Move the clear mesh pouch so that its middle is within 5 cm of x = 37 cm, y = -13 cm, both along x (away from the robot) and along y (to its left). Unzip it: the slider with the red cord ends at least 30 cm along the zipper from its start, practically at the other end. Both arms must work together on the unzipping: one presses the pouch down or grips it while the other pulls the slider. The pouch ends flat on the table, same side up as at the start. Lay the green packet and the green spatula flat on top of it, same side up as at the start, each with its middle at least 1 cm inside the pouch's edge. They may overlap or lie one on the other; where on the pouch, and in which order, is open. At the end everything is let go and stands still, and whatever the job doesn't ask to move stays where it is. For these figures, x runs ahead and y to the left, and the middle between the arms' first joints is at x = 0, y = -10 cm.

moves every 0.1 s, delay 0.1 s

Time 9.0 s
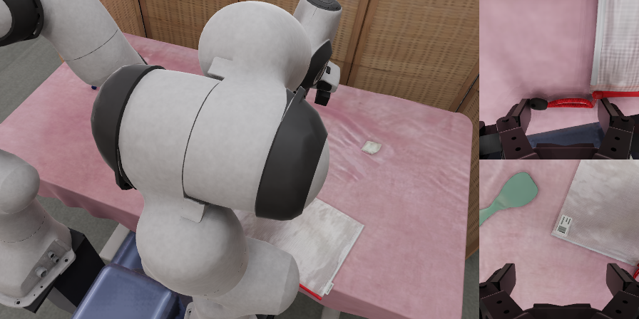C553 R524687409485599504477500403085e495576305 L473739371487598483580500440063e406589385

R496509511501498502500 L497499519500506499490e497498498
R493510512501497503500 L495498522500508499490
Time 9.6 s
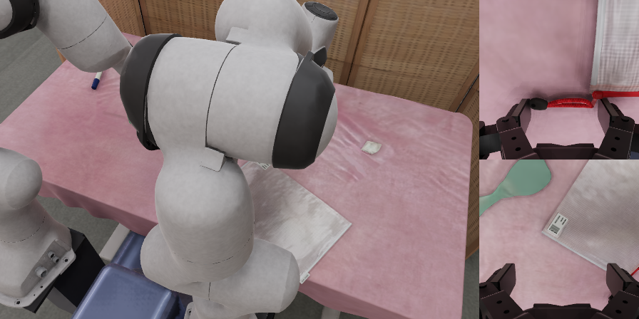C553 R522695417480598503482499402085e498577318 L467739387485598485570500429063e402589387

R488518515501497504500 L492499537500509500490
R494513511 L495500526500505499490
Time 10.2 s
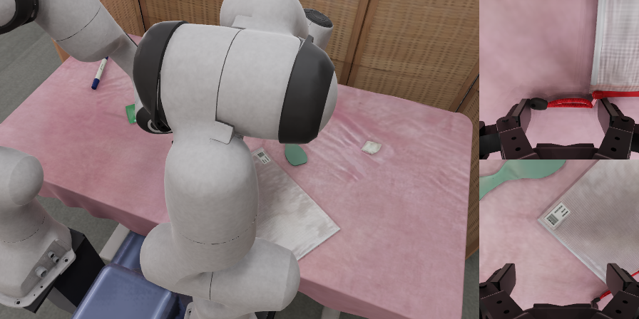C553 R517705424473596502489499401085e500579329 L461739406482598489556500417063e398590391

R493509509501498502500 L497501520500506500490
R489510510501497503500 L497500524500509500490e501502503
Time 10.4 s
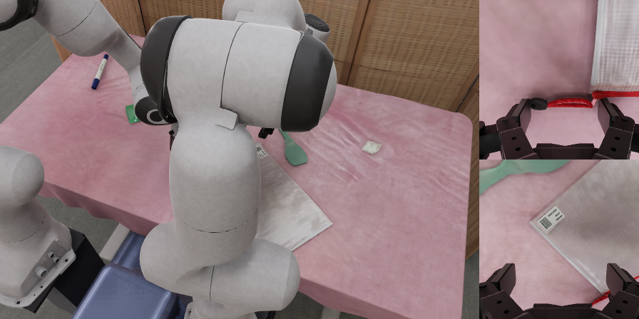C553 R516706426472596502490499401085e500580332 L460739408482598489553500415063e397590393

R486518514500496504500 L493499538500509500490
R492513511 L496500524500505499490
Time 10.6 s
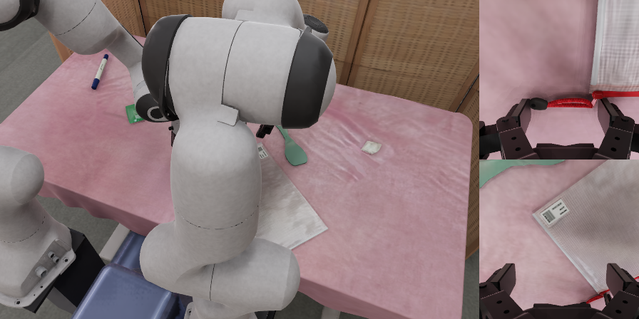C553 R514709428470595501492499400085e501581334 L459739414481598490548500412063e397590393

R493509510501499502500 L498500519500505499490
R490509510501498503500 L497500524500508500490
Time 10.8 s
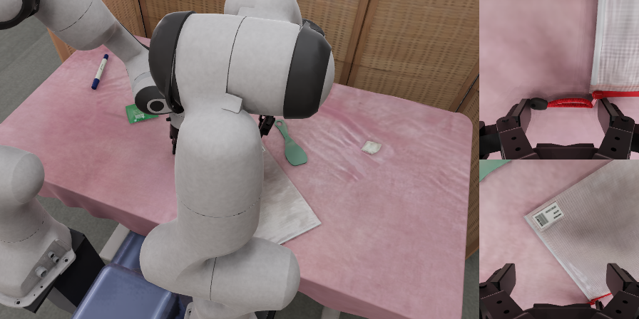C553 R513712430469595501494499400085e501583339 L458739419481598491544500410063e396591395

R487517513500496504500 L493499538500509500490
R492513511500498502500 L496501525499505500490
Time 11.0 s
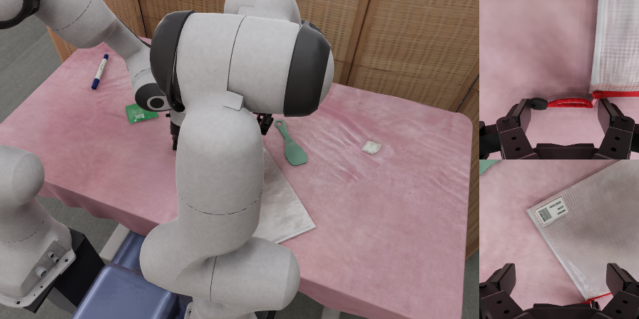C553 R510716432466594500497499400085e502585342 L455739427480598492538500408063e395592396

R493510510501499502500 L498501520500505499490
R490511509501497503500 L498499526500508500490
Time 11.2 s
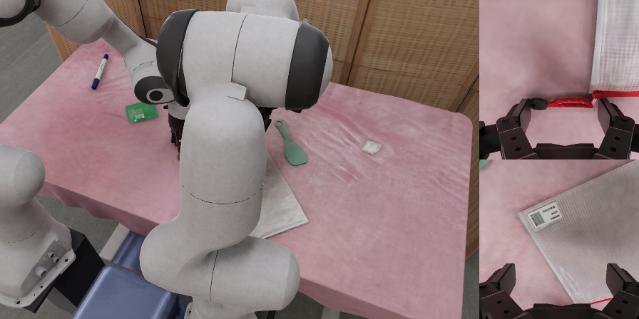C553 R509718434466594500498499400085e502586345 L455739430480598492536500407063e394593398

R487518512500496504500 L494499539500509500490
R493513509500498503500 L495502525499505500490
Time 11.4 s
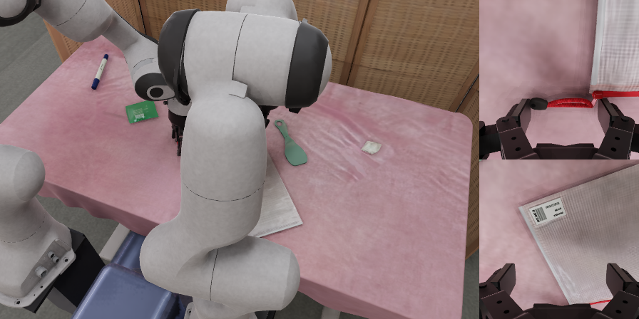C553 R506722436463593499501499400085e503588349 L453738438479598494529500404063e393594400

R495510508500499503500 L498502520500505499490
R493512507501498503500 L498499525501509500490
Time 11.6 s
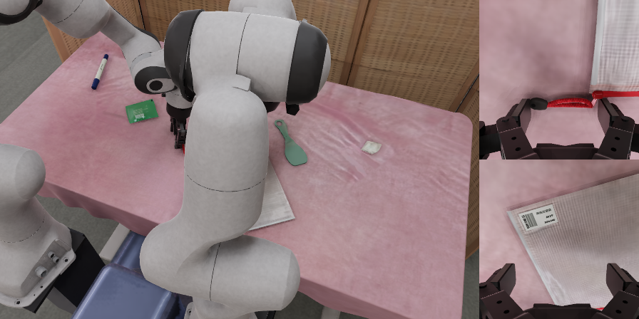C553 R506724437462593499502499400085e503590351 L452739441480598494527499404063e392595402

R490520510500497503500 L495498536501509500490
R493515508500498502500 L495501525499505500490
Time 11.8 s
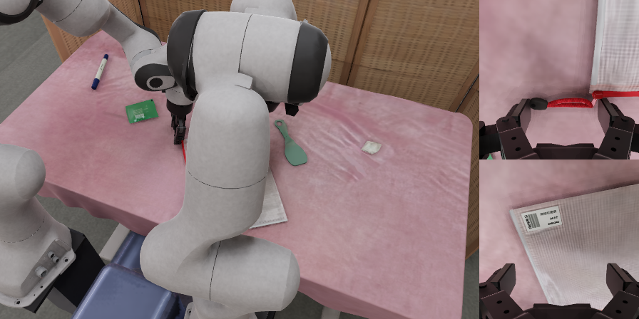C553 R504729439460592498504499400085e504593355 L450738449479598496519501402063e392596403

R497508505 L498502516499504499490
R498506502501499501500 L500500515500505500490
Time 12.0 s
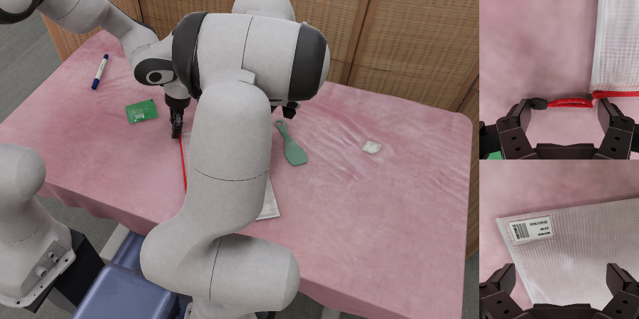C553 R504730440460592497505499400085e504594357 L449739451479598496517499402063e391597405

R497510501 L499499519501505500490e503503503
R497510502 L498501516500504500490
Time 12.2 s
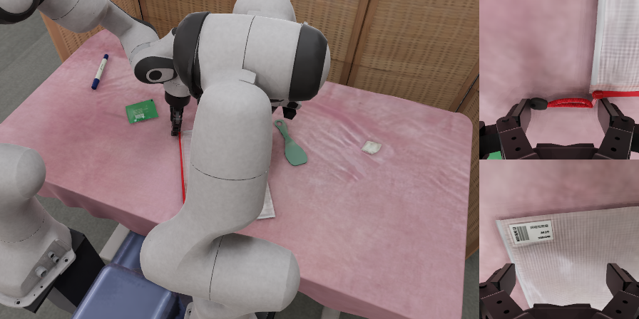C553 R504733440459591497506499400085e505595358 L448739456479598497513500401063e391598405

R497505503 L500501510
R497503502500500502500 L502500508500502499490
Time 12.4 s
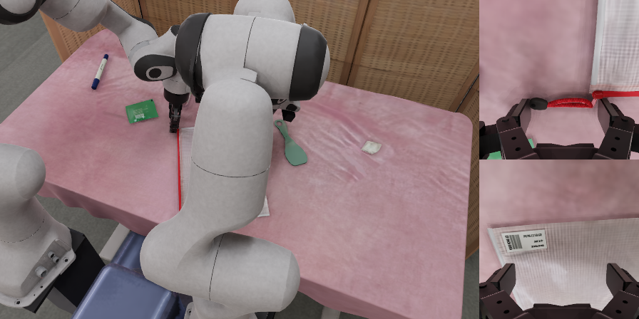C553 R504734440460591497506500400085e505596359 L448739457479598498511500401063e391598406

R497504502 L501500509
R498505501 L500501509500502500490
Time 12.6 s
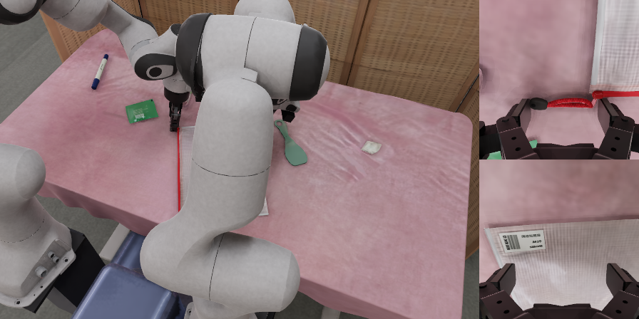C553 R503735441458591497506499400085e505597360 L448739459479598498510500401063e391599406

R498504501 L501501509499503500490
R497503502 L501500508
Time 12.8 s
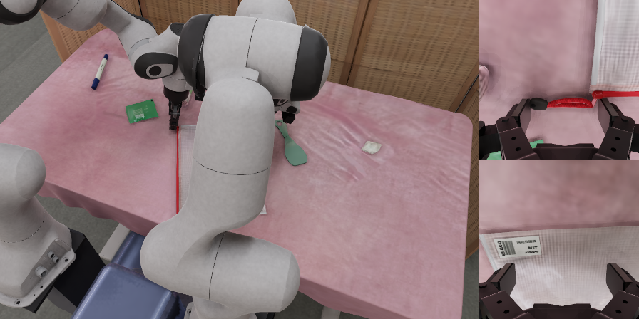C553 R503736441458591497506499400085e506598360 L447739460479598498508500400063e391599407

R498502502 L501500505
R498500501 L501500502
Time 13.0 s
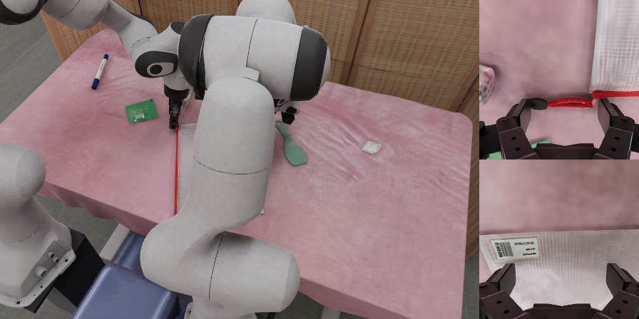C553 R503737441458591497506499400085e506598361 L447739461479598498508500400063e391600408

R498499501 L502500501
R498499500 L502500501
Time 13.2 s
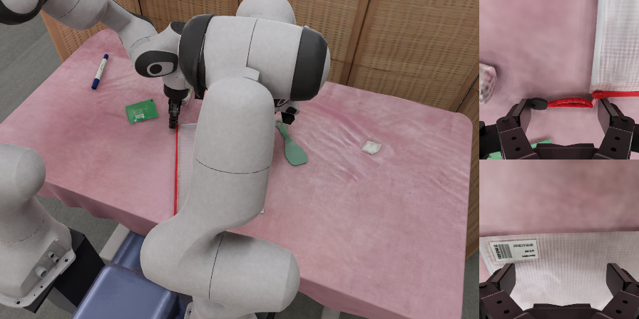C553 R503737441458591497506499400085e506598361 L447739462479598498508499400063e391600408

L502500501
L502500501
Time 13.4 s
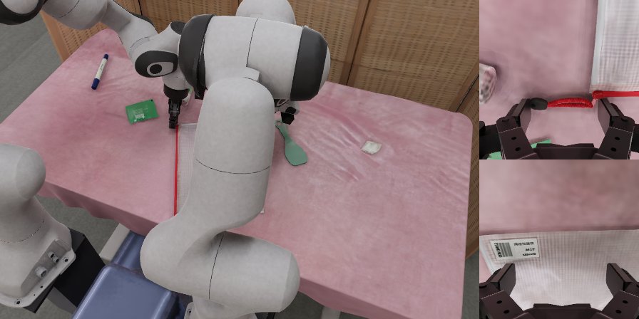C553 R503737441458591497506499400085e506598361 L447739462479598498508499400063e391600408

L502500501
hold
hold
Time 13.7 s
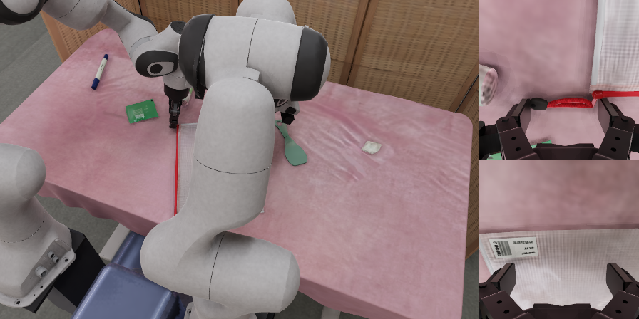C553 R503737441458591497506500400085e506598361 L447739462479598498507499400063e391600408

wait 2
R500502502
R500505503500499500500
R500505503
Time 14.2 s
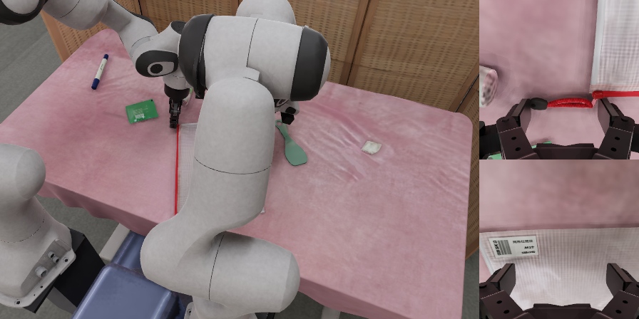C553 R503737441458591497507500400085e506598361 L448739462479598498507499400063e391600408

R501507502
R501506501
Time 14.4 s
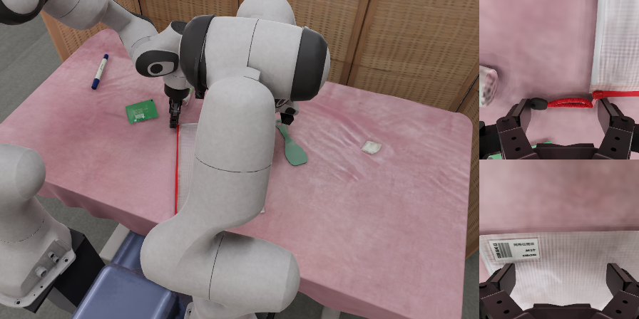C553 R503738442458591497507500400085e506599362 L448739462479598498507499400063e391600408

R501505501
R500506502
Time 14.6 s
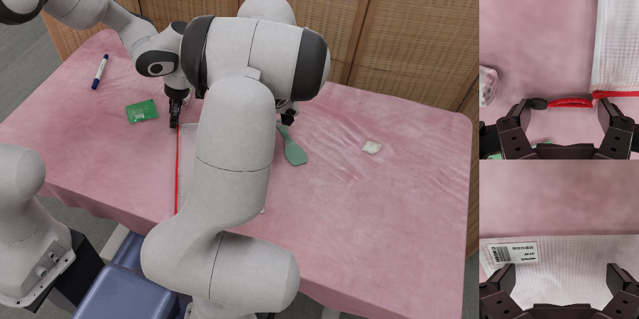C553 R503739441458591497507500400085e506600362 L448739462479598498507499400063e391600408

R500507502
R500506501
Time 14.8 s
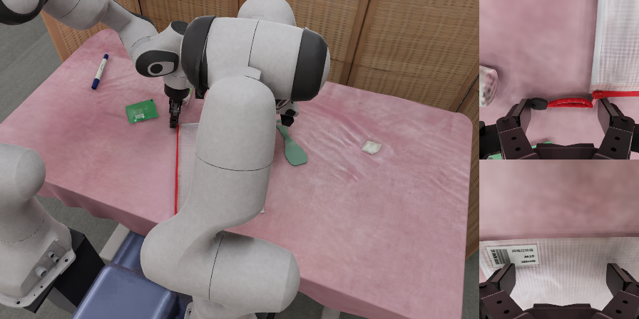C553 R503740442458591497507500400085e506600363 L448739462479598498507499400063e391600408

R500500500
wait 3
R500502500 L500500498
R500504500 L500500496
R500504500 L501500486
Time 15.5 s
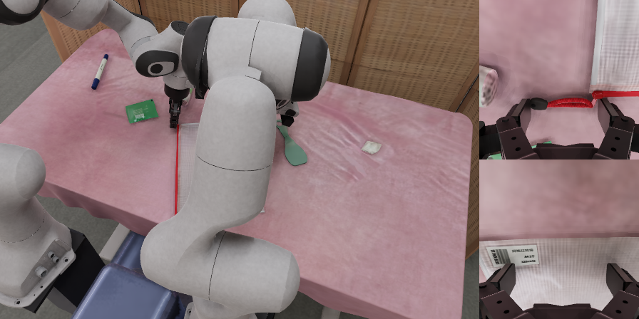C553 R503740442458591497507500400085e506600363 L448739462479598498508499400063e391600408

R500503500 L502500476
R500503500 L502499466
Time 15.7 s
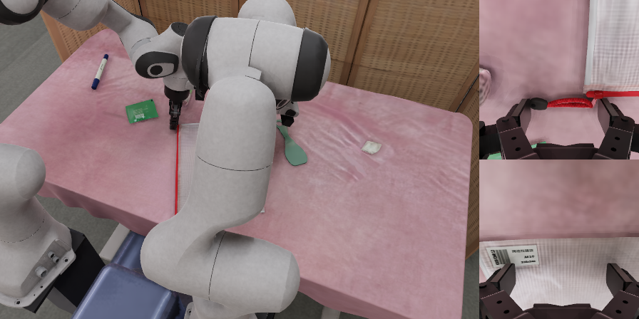C553 R503740442458591497507500400085e507600363 L448739458479598497508499400063e391599406

R500503500 L502499463
R500503500 L502499465
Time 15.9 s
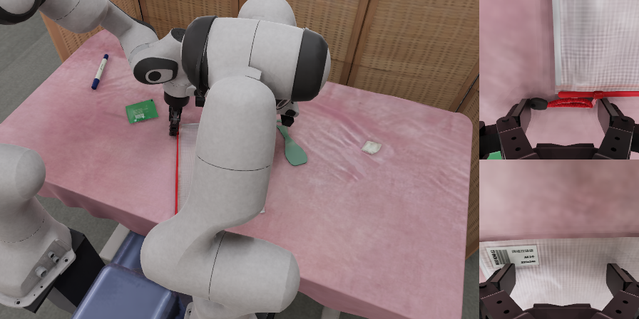C553 R503740442458591497507500400085e507600363 L448739452479598498508499400063e391597404

R500503500 L502499465
R500503500 L502500464
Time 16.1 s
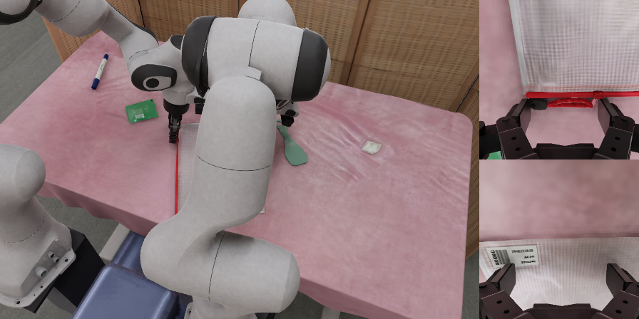C553 R503740442458591497507500400085e507600363 L449739445479598498508499400063e392595401

R500503500 L502500464
R500503500 L502499465
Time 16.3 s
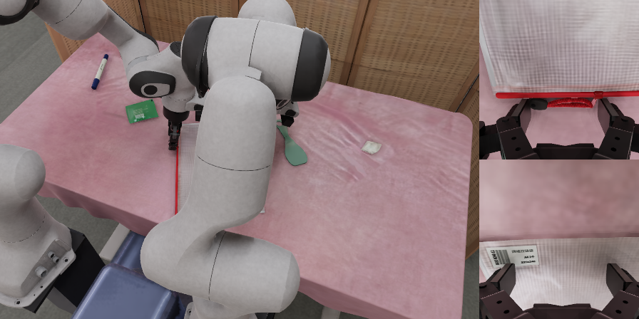C553 R503740441458591497507500400085e507600363 L450739436479598498508499400063e393592398

R500503500 L502499465
R500503500 L502499465
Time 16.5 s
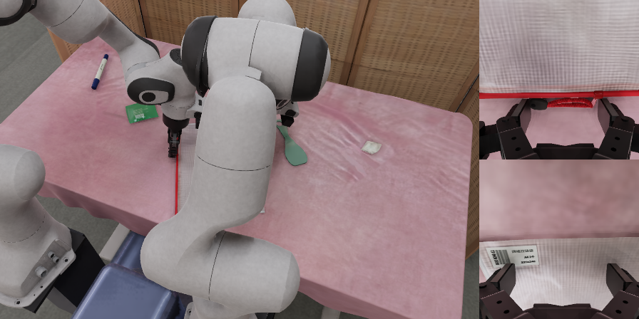C553 R503740441458591497507500400085e507600363 L450739431479598498508499400063e393591396

R500503500 L502500464e507490481
R500503500 L501500464e508491480
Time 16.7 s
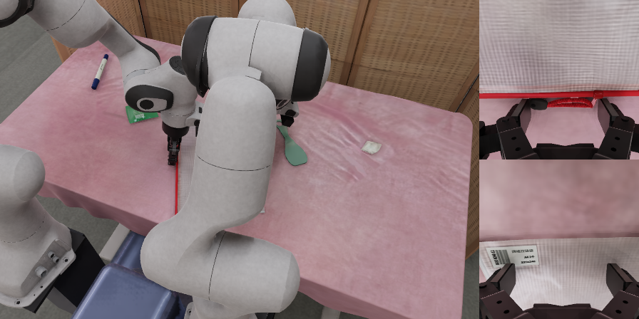C553 R503740441458591497507500400085e507600363 L451739422479598498508499400063e395589392

R500503500 L501500465
R500503500 L501500465
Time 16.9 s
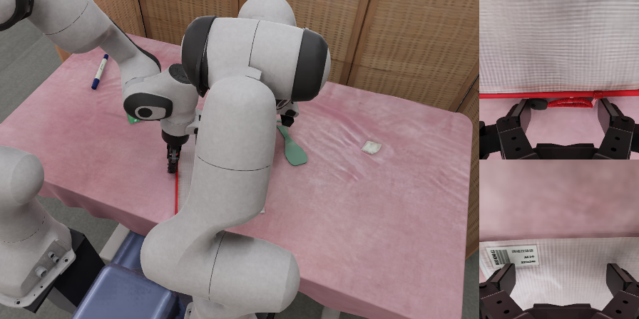C553 R503740441458591497507500400085e507600363 L451739415479598498508499400063e396588389

R500503500 L501500465
R500503500 L501499465
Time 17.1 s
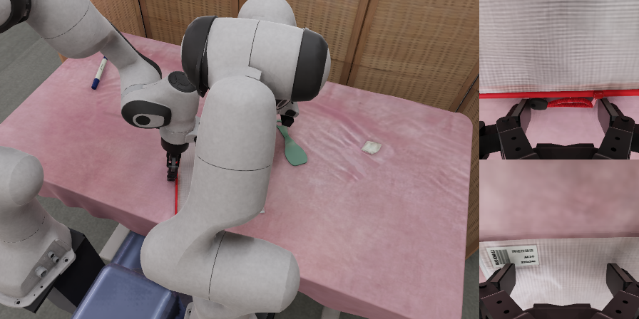C553 R503740441458591497507500400085e507600363 L452739410479598498508499400063e397587387

R500503500 L501499464
R500503500 L501500466
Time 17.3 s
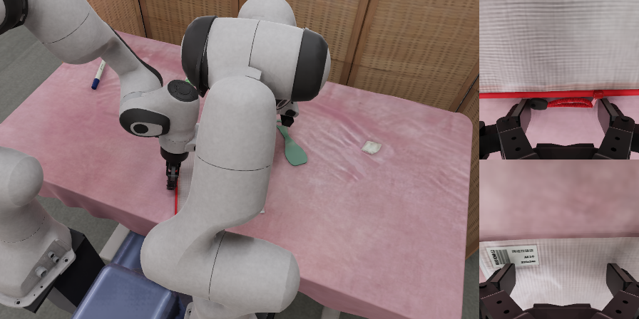C553 R503740441458591497507500400085e507600363 L452739403479598498508499400063e398585384

R500503500 L501500468
R500503500 L500500479
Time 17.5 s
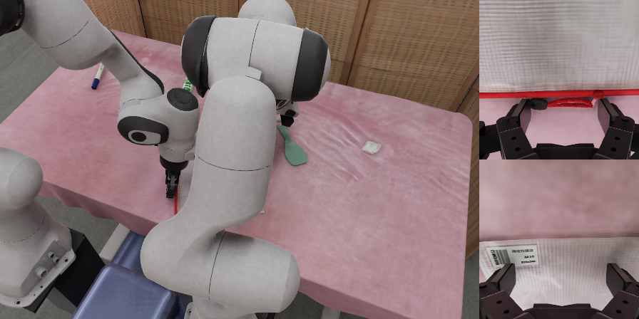C553 R503740441458591497507500400085e507600363 L453739396479598498507499400063e398585381

R500503500 L500500484
R500503500 L500500485
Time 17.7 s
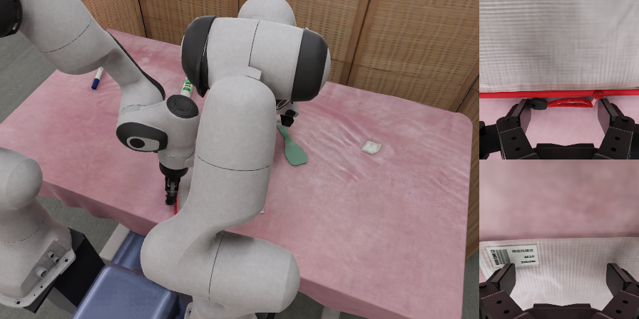C553 R503740441458591497507500400085e507600363 L453739391479598498507499400063e399584379

R501503500 L500500483
R501503500 L500500485
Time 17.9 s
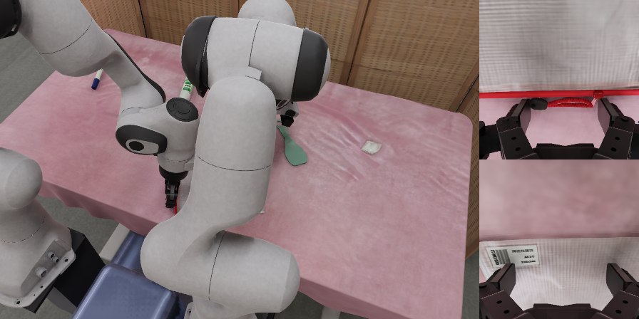C553 R503740441458591497507500400085e506600363 L453739389479598498507499400063e399584379

R500503500 L500500490
R501503500 L499500491
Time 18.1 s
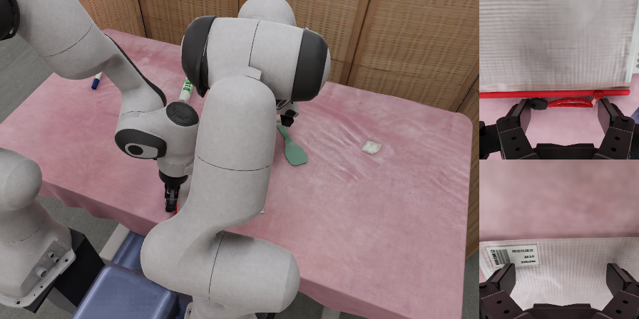C553 R503740441458591497507500400085e506600363 L453739386479598498507499400063e400584378

R501503500 L499500491
R500503500 L499500491
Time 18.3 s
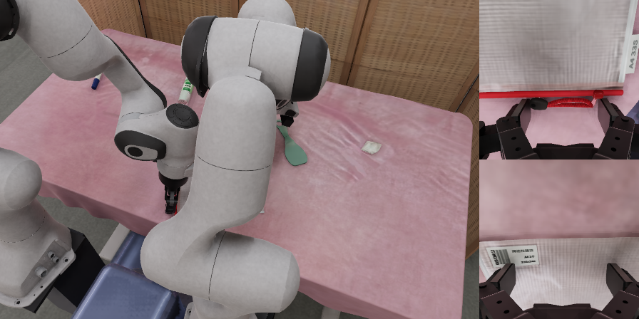C553 R503740441458591497507500400085e506600363 L454739385479598498507499400063e400584377

R501503500 L499500492
R501503500 L499500493
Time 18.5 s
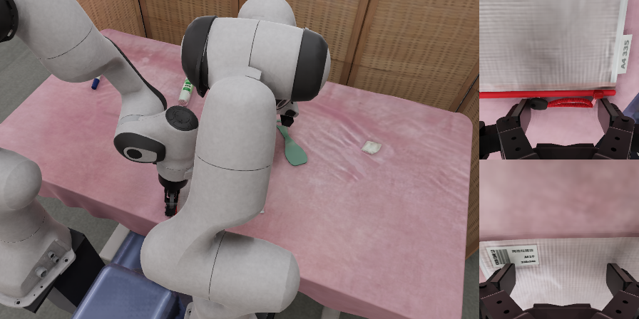C553 R503740441458591497507500400085e506600363 L454739383479598498507499400063e400583377

R501503500 L499500496
R501503500 L499500498
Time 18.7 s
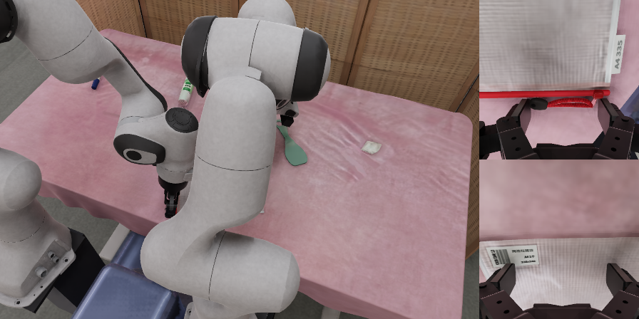C553 R503740441458591497507500400085e506600363 L454739382479598498507499400063e400583376

R501503500
R501503500
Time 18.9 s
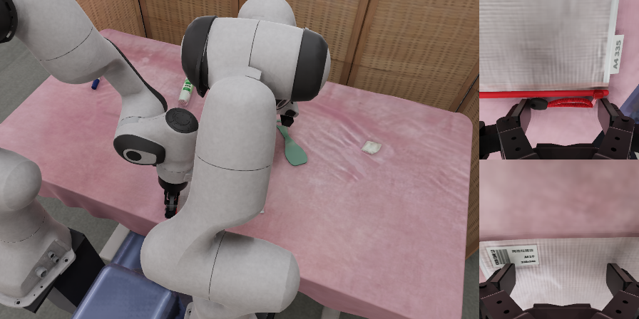C553 R503740441458591497507500400085e506600363 L454739382479598498507499400063e400583376

R501503500
R501503500
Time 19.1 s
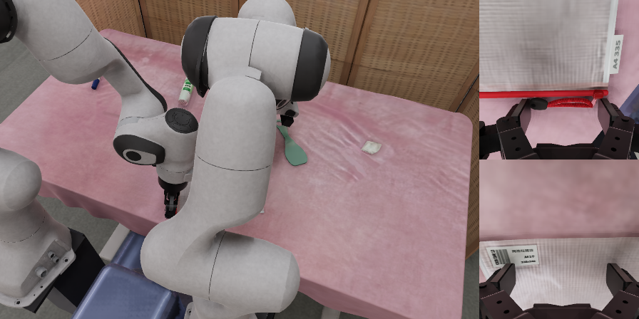C553 R503740441458591497507500400085e506600363 L454739382479598498507499400063e400583376

R501503500
R501503500
R501503500
R501498500500500500470 L499495500501500500522
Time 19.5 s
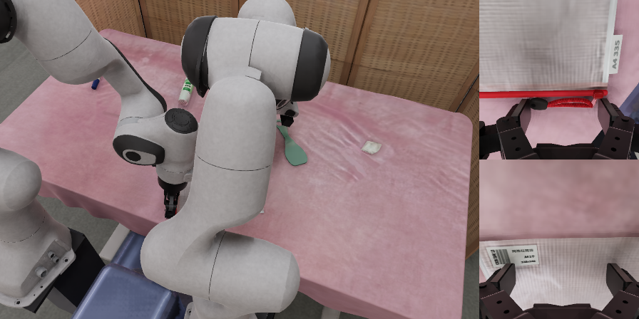C553 R503740441458591497507500400085e506600363 L454739382479598498507499400063e400583376

R501494500500500500470 L500491500500500500522
R502487500499504499474 L498479504500500500522
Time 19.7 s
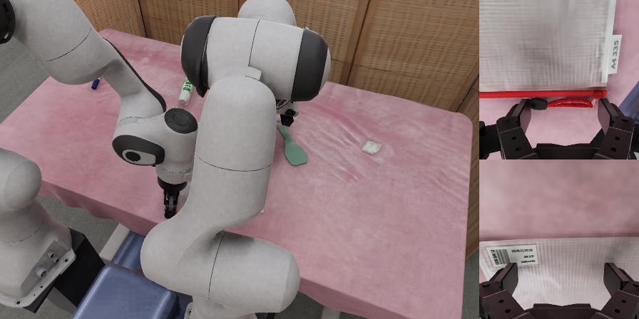C553 R503739442458591497507500400071e506599362 L453738381479598498508500400072e399582373

R502482500498507498484 L499471508500501499513
R505480500498510496494 L493474519501500499500
